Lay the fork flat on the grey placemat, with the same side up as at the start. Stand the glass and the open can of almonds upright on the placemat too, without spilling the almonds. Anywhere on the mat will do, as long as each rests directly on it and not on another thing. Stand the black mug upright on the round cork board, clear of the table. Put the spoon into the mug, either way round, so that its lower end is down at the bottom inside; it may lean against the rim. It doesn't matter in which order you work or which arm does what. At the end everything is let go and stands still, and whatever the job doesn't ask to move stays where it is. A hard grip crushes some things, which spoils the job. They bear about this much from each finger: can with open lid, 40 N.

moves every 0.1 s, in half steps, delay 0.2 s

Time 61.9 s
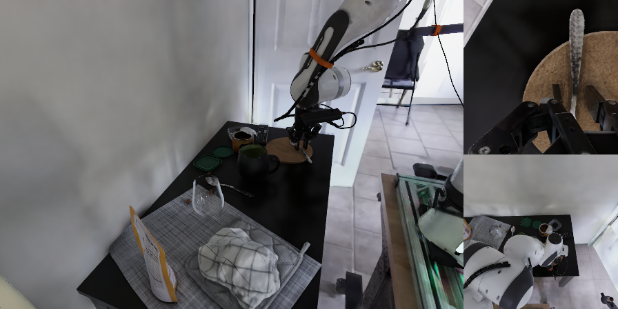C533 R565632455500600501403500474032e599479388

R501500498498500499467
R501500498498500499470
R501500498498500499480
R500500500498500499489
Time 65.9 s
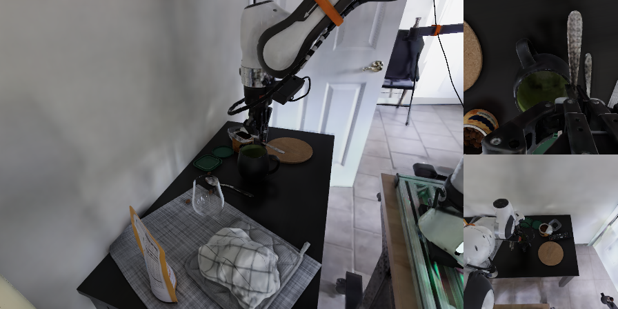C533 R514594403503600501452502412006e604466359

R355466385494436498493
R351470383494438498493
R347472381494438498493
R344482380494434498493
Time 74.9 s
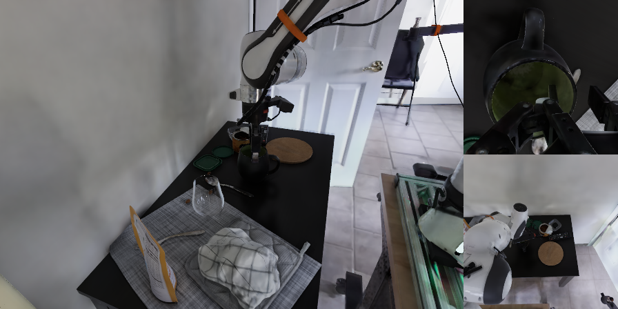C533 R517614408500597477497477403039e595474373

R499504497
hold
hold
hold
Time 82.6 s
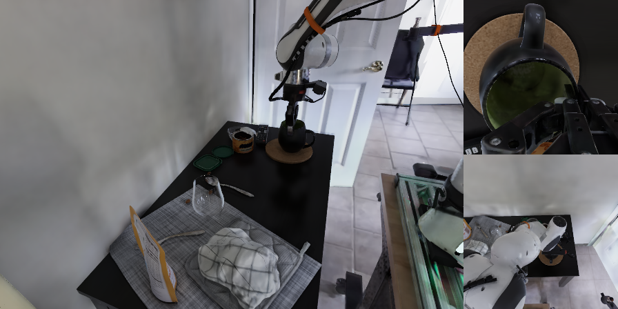C533 R552613448497598483463483409007e603473381

R487504501503496508492
R487504501503496508492
R489504500502498505492
R494504498
R498504495
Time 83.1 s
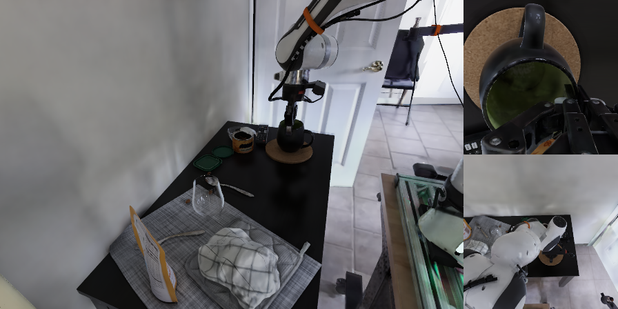C533 R550613449495598484464483408007e603474381

R500504494
R502504494
R502504494
R502502494
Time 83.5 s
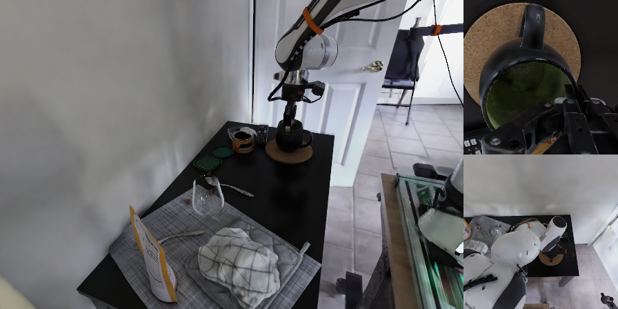C533 R549613449494599484464483408007e603474381

R502502494500500500532
R502502494500500500532
R502502494500500500531
R503498497498500499522
R505476504498500499513
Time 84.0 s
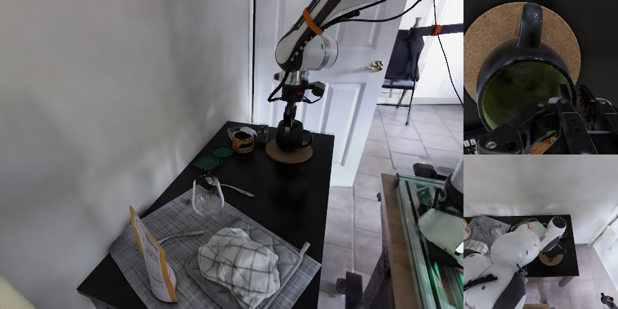C533 R549613448494599484465483408026e603474381

R507456509500500500505
R490418513503508497500
R477386514505516493500
R432398518508526490500
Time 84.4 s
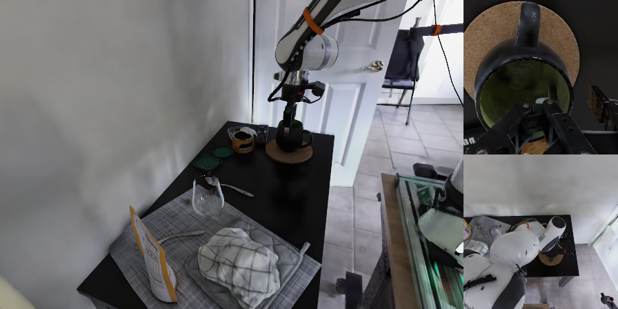C533 R549611449493599485465484408039e604473379

R396422522510532487500
R369470524511534485500
R356510530509534482500
R357544539509534482500
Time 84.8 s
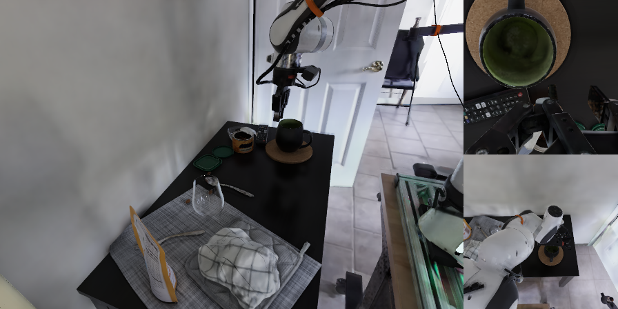C533 R535597451491599492453489412039e602472376

R357564548509534482500
R384572550507528483500
R408570551506524485500
R444560546505516487500
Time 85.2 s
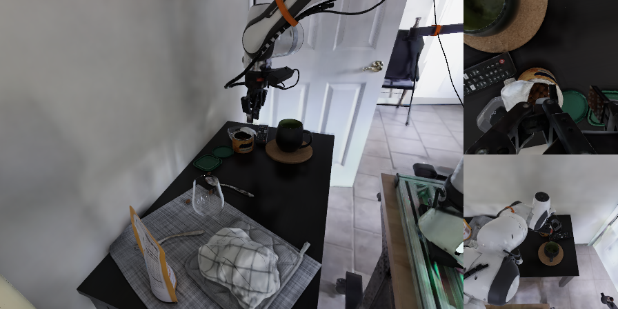C533 R513602452494600498441495419039e592478379

R471548540505512489500
R491530533502508490500
R501514529504506491500
R505504526504506491500
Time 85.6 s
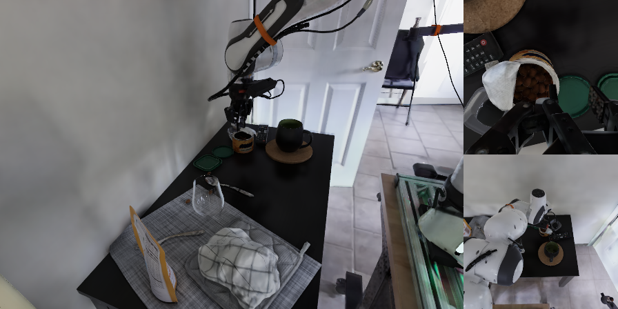C533 R505610455496600499438497422039e584486383

R507502520503506493500
R508502518501506492500
R508504516501506492500
R507504514501504492500
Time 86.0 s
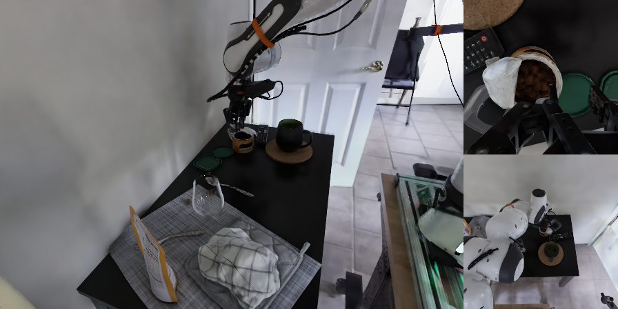C533 R504610456496600500437497422039e583487384

R505504509500502494500
R503502503
hold
hold
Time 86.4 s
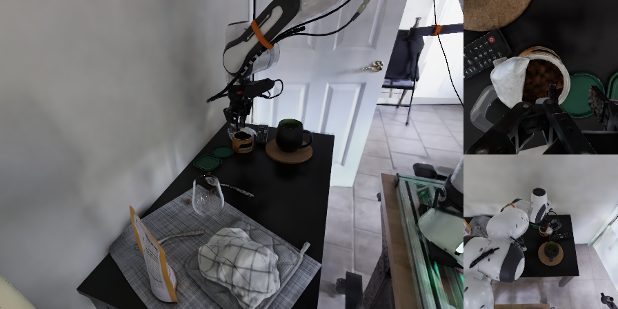C533 R505611458500600500436500423039e582488385

hold
hold
R499516502500498500500
R499532508500494500500
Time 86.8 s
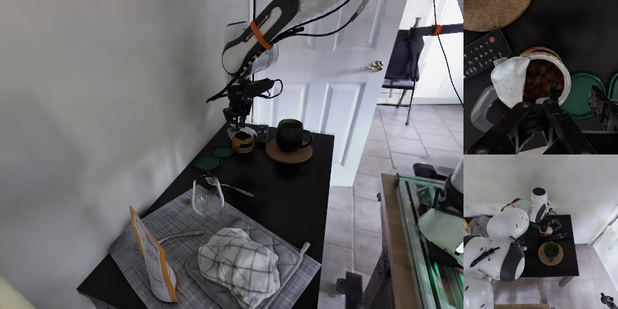C533 R505611458500600500436500423039e581489385

R498552510500494500500
R495568511499492502500
R493566512501494503500
R490556513502494505500
R490540513502494505500
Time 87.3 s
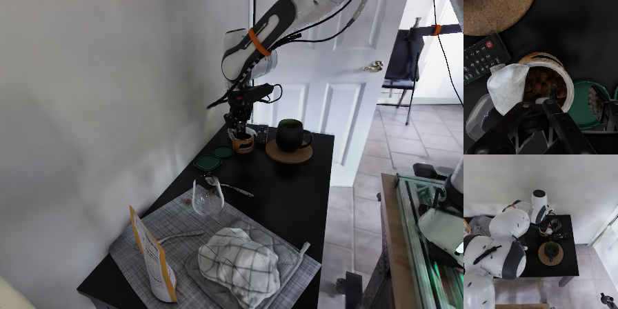C533 R506618458503600499436501423039e580492387

R490526513503494508500
R490514513503494508500
R491506511503494508500
R492502510501494507500
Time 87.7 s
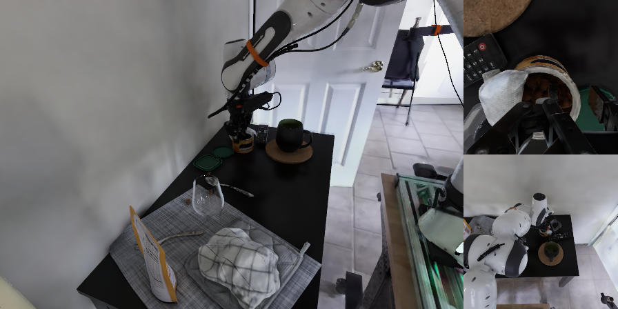C533 R506624458503600499436501423039e578495388

R492502510501494507500
R493502508502494505500
R494504509502494505500
R495504507500496504500
R498504504
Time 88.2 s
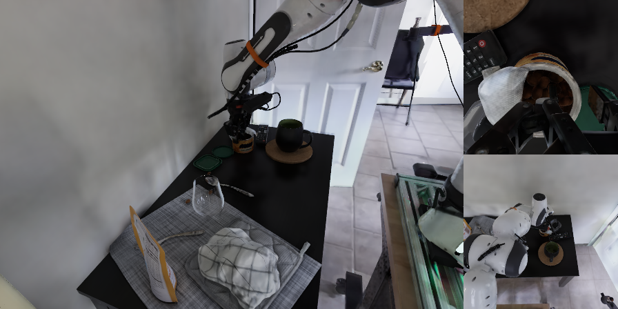C533 R505624459502600500437501422039e578496389

hold
hold
R495498496
R494498493
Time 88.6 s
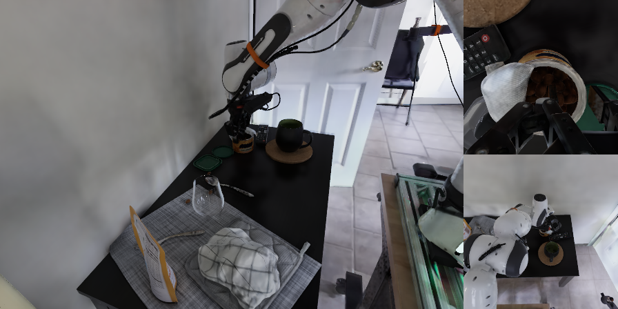C533 R506624460501600501438501421039e578496389

R496498494
R497498497
hold
hold
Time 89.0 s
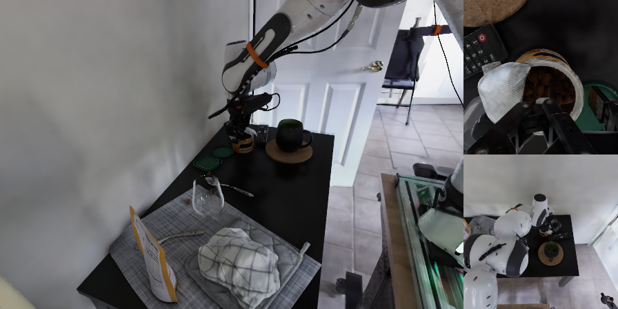C533 R505624459501600500438500421039e578496389

hold
R500498500500500500460
R500498500500500500460
R501498498500500500463
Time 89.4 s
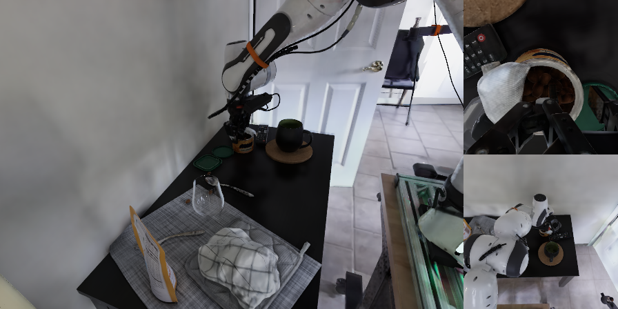C533 R505624459500600500438500422037e578496389

R501498498500500500472
R503498499500500500482
R504498500500500500489
R504494500500500500489
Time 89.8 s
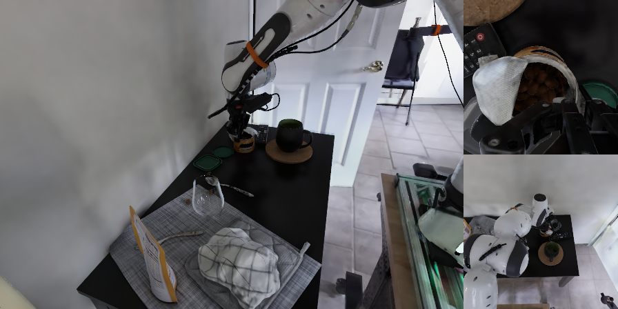C533 R505624459500600500438500421010e578496389

R504490500500500500489
R504470500
R503450499
R503434499
R504424495
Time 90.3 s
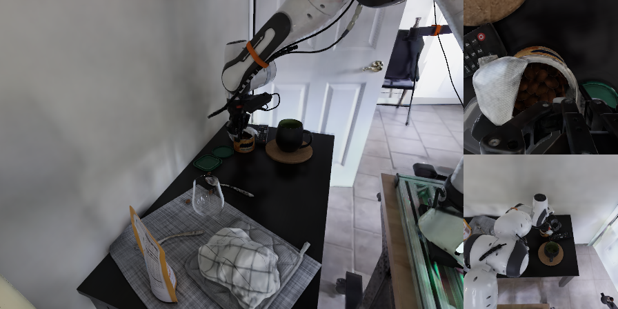C533 R504623460500600500438500422010e578495389

R510432491
R513444490
R513464490
R515478489
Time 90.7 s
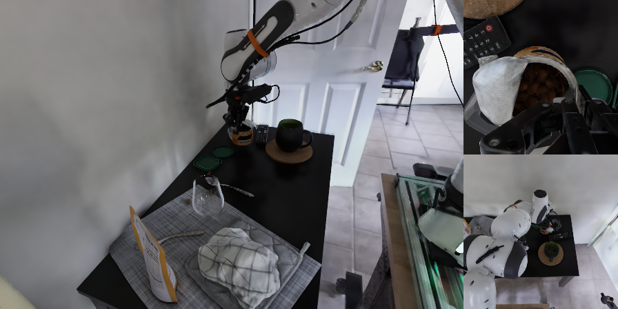C533 R503614461498600501438499422010e580492388

R515488489
R515490489
R515490489
R515490491
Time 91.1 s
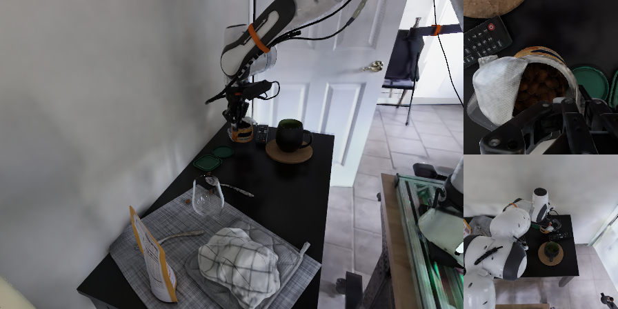C533 R503613461498600501438499422010e581491387

R512490492
R511490494
R508494497
R504498500
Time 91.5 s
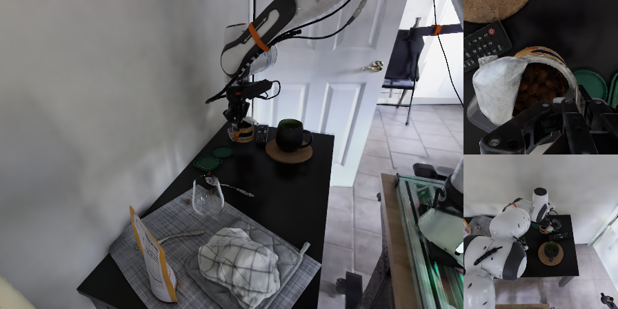C533 R504612459499600499438499422010e581490387

R504500502
hold
hold
hold
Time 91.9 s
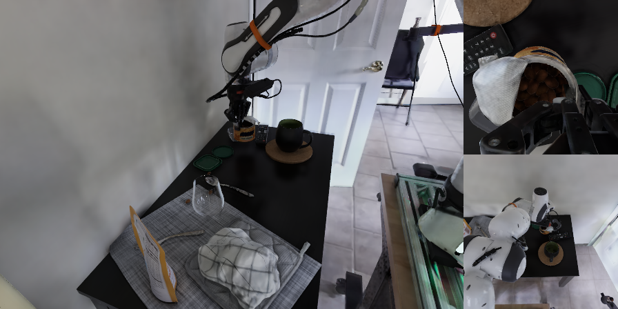C533 R505611459500600499438499422010e582490386

hold
hold
hold
hold
hold
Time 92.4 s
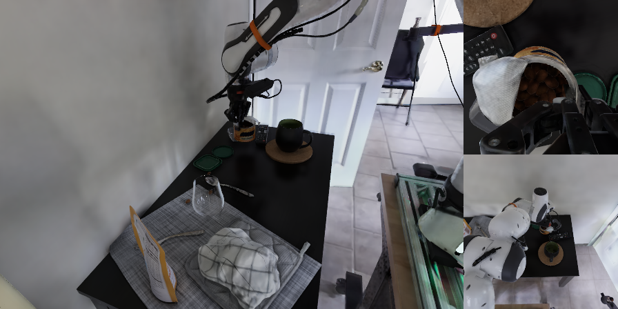C533 R505611459500600499438499421010e581490386

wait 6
R483488472502494501490
R468474441502486501490
R446452394500476500490
R433434356499468502490
R431422331497462501490
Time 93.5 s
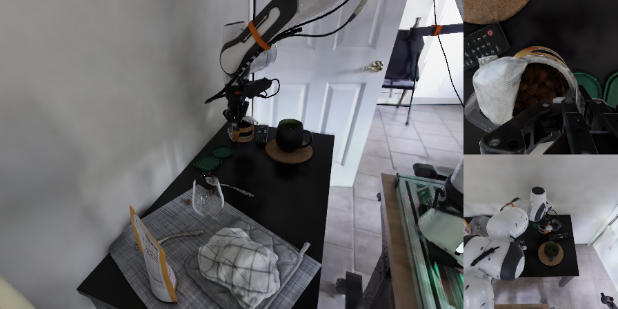C533 R501610455500600501442501418010e581488383

R436416323498460499490
R442416325498460499490
R446420331499460497490
R446422335499460497490
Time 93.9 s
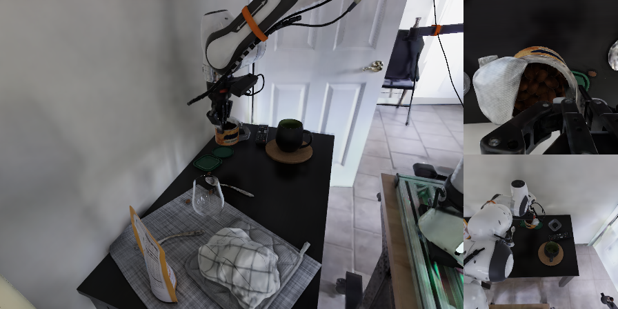C533 R487598430499600501459500409010e581482374

R444424337499460497490
R441424338498460499490
R438424341498458499490
R432426343498458499490
